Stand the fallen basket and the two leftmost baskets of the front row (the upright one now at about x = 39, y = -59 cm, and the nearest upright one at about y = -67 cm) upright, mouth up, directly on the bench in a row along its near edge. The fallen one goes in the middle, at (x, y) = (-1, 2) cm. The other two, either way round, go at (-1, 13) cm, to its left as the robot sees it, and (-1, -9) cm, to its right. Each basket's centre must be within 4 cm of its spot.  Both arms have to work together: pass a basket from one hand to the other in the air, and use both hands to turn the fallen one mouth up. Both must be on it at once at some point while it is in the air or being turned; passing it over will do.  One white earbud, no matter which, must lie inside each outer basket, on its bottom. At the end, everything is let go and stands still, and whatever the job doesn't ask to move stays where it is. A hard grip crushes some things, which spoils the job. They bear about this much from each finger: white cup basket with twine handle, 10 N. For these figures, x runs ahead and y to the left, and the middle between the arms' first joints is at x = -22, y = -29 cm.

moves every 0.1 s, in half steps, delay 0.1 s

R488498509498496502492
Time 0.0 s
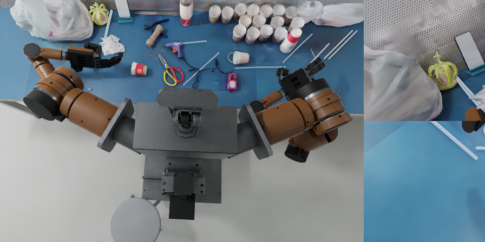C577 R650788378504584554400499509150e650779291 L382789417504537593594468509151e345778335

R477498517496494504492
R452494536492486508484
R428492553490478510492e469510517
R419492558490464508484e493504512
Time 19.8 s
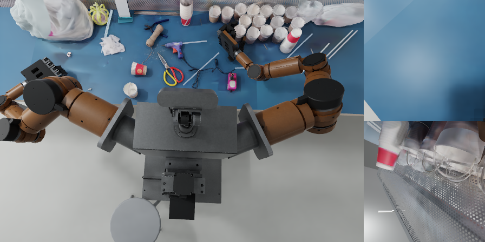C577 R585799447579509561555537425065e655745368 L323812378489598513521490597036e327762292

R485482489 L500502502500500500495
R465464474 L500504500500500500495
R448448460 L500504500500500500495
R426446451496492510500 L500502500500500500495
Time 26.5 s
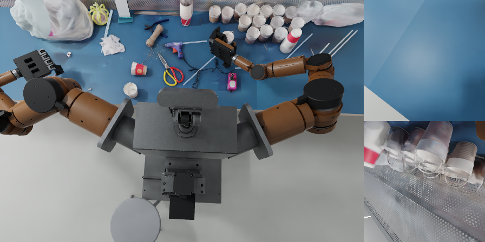C577 R568798436560521577569536437086e659744367 L323798378492600501535502594002e316753299

R500500500500500500495e504510492
R500500500500500500495e504512490
R502502500500500500495
R500500500500500500495
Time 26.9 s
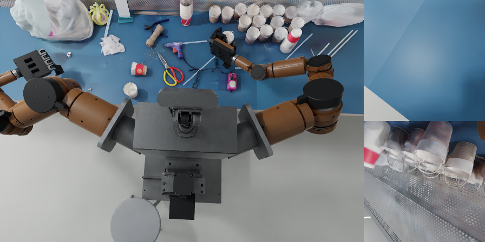C577 R568798436560521577569536437076e659745366 L323798378492600501535502594002e316753299

R500500500500500500495
R500500500500500500495
hold
hold
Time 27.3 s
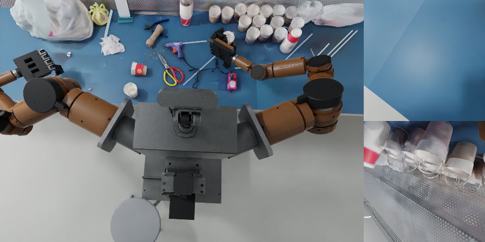C577 R568798436560521577569536437068e659745366 L323798378492600501535502594002e316753299

R500486500
R500474500
R490450494498498502500
R479432487498496504500
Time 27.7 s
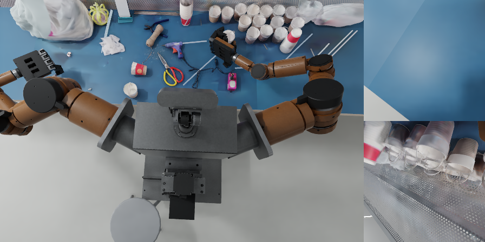C577 R567793436560521577569536437068e660743367 L323798378492600501535502594002e316753299

R463432476494494506500
R450440466492492508500
R461456474494494508500
R475472485496496504500
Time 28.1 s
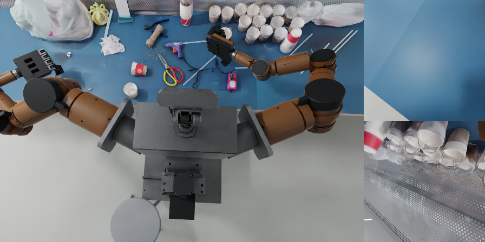C577 R560780431555527579570537439068e659738370 L323798378492600501535502594002e316753299

R488488493
R496498498
hold
hold
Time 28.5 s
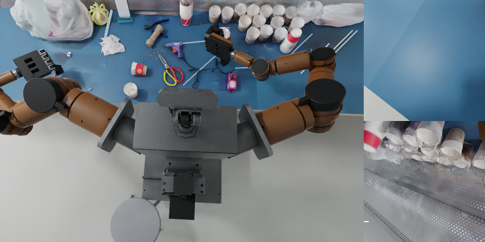C577 R557778429554528579570537439068e658738371 L323798378492600501535502594002e316753299

hold
R494500494500500502500 L514498503498504500500
R486500491500500504500 L528496507498506498500
R469502479498498508500 L553492512494510498500
R455502470499496512500 L575490517492514498500
R438504459499496518500 L595486524492518498500
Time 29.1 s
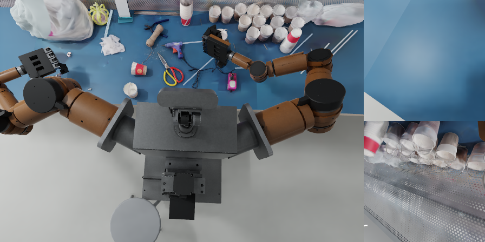C577 R552778426552531580569540440068e655740370 L332797380493600498541505591002e316754300

R426506451499496522500 L611484527488522497500
R419506446497496520500 L615484529488524497500
R417506444497494520500 L617484529488524499500
R415504444495490520500 L617482529488522499500e507518572
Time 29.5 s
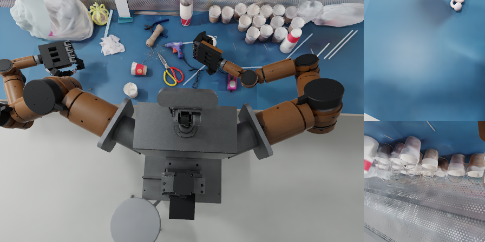C577 R536779415544540581564549441068e645749369 L356793385494599489555512583002e316755309

R417504446493490516500 L617482529490522496500e512520582
R417502446491488514500 L618480533490524496500
R415502444489484513500e457524484 L617482529488524497500
R417500446488480511500e463520486 L617482529488522497500
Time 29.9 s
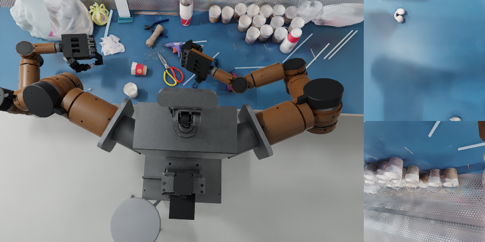C577 R518780403531550581562554443068e634754367 L381790391494598480568518571002e317757327

R417502446486480511500 L617482527488522499500e531494609
R418500448484478507500 L617480525488524499500e543490612
R418498448484474505500 L619476527490522496500
R422496450484476507500 L619476525490522496500
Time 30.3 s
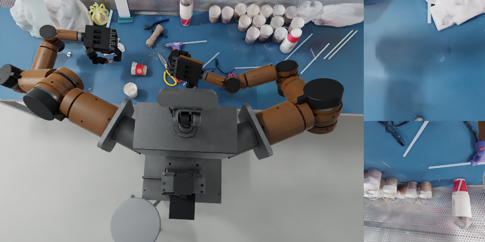C577 R500780391514561578568551448068e625756365 L407786397492595471579524557002e325755349

R424498451484476505500e461506490 L619476523488522497500
R434498459488480505500e467510485 L623474520486520497500
R448498468490486504500 L625472518488520497500
R467498479494490502500 L625470510488520499500
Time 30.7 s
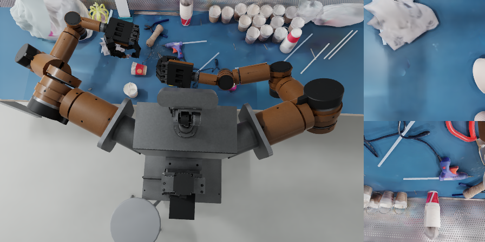C577 R485780381498570571574549454068e618755364 L432782401488592463587528541002e344753370

R480496491498494500500 L624468506486518499500
R490498496 L622470496484516501500
Re499514488 L622470486484514503500
Re503518486 L617466471484512503500
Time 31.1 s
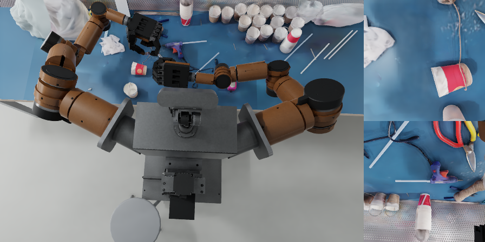C577 R481780379495571570576548456068e615754364 L458777401482587454591533526002e372750382

L614464459484508505500
L602470457486506507500
L592472458486506507500
L564490461488506505500
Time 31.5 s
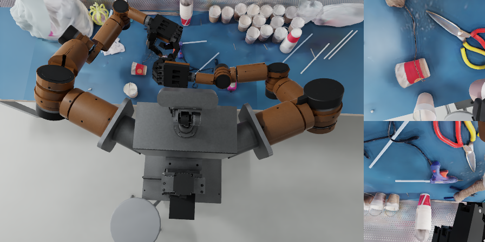C577 R481780379495571570576548456068e615756363 L481770393476580445591539517002e392745385

L536506464492504502500
Re502512490 L507526468
Re502512490 L487542469
L483536477
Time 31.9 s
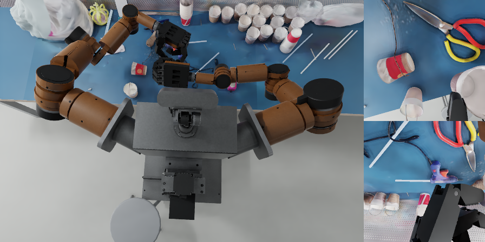C577 R481780379495571570576548456068e615757362 L487773385473577442590541513002e398747383

L487524485
L496512492e498516490
L500504498e504510494
hold
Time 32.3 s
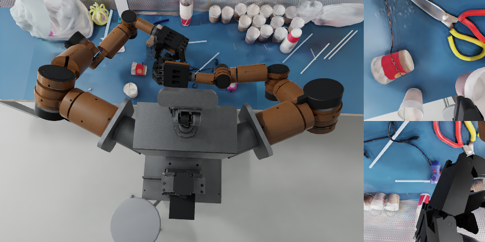C577 R481780379495571570576548456068e615757362 L485777382473577442590542513002e395751380

hold
hold
L498500500500500500540
L498500500500500500540
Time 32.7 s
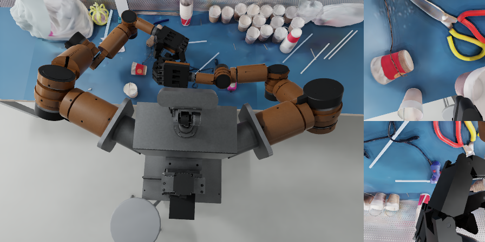C577 R481780379495571570576548456068e615758362 L485777382473577442590541513014e395752380

L500500500500500500517
hold
hold
hold
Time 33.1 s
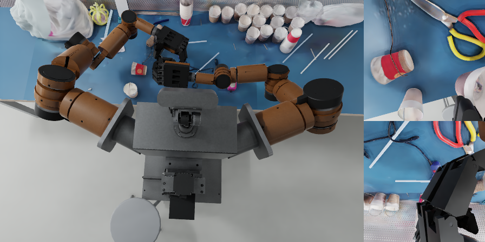C577 R481780379495571570576548456068e615758362 L485777382473577442590541513044e395752380

L504492506
L509482512
L511484518500498510500
L511490520501494520500
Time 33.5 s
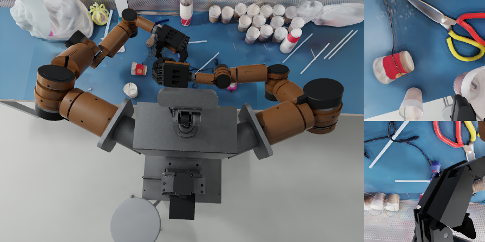C577 R481780379495571570576548456068e615758362 L486775384472576441589543513043e396749381

L507508514501490530500
L502526510502488538500
L498532504502490536500
L496534498501492532500
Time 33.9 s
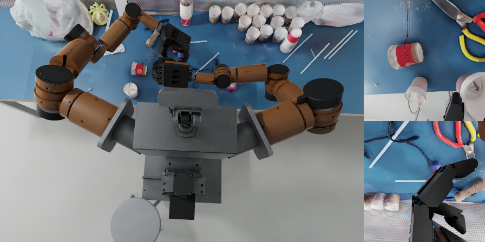C577 R481780379495571570576548456068e615758362 L487778387459567438575563519043e398744384

L491536488501496518500
L487534481
L485536477
L485534477
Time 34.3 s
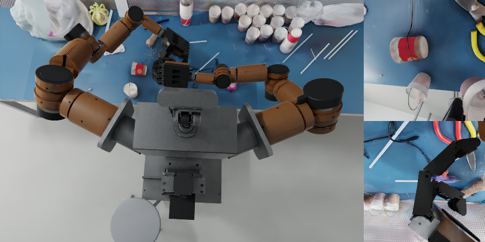C577 R481780379495571570576548456068e615758362 L485786384454563438567571522043e396744384

L487526483
L491520486
L496510492
L498504498
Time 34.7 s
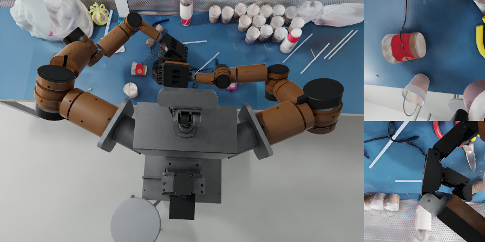C577 R481780379495571570576548456068e615758362 L483791380454563438567571522043e392749382

hold
hold
L500500500500500500495
L500500500500500500495
L500500500500500500495
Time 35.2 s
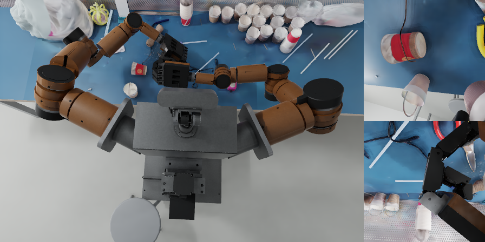C577 R481780379495571570576548456068e615758362 L483791380454563438567571522038e392749382

L500500500500500500495
L500500500500500500495
L500500500500500500495
L500500500500500500495
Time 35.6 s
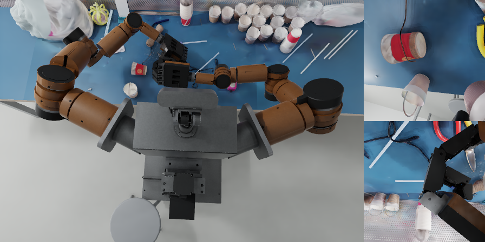C577 R481780379495571570576548456068e615758362 L483791380454563438567571522029e392749382

L500500500500500500495
L500500500500500500495
L500500500500500500495
L500500500500500500495
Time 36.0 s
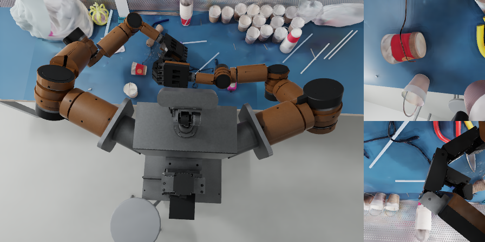C577 R481780379495571570576548456068e615758362 L483791380454563438567571522019e392749382

L500500500500500500495
L500500500500500500495
L500500500500500500495
L500500500500500500495
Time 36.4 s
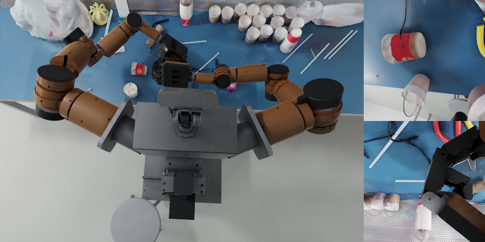C577 R481780379495571570576548456068e615758362 L483791380454563438567571522007e392749382

L500500500500500500495
hold
hold
hold
